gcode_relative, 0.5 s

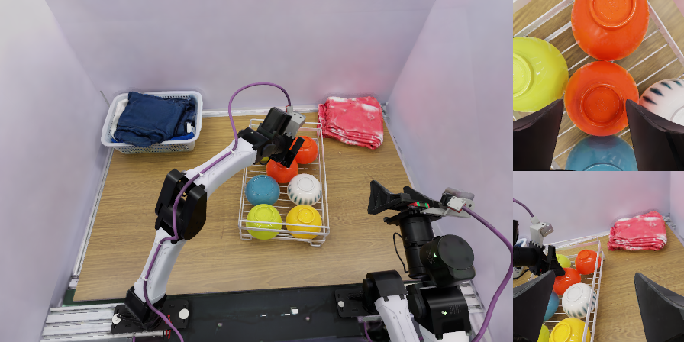R 187 -305 327, 99 -8 13, -4 -95 -30, 85. L 446 -97 129, 53 -47 -70, -67 -75 -1, 68. Camera -134 25 896, 56 -3 -83, -6 -100 0

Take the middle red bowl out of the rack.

T2 G91 G1 X-0.1 Y0.3 Z-5.9 A0.0 B0.0 C0.0 S67.6
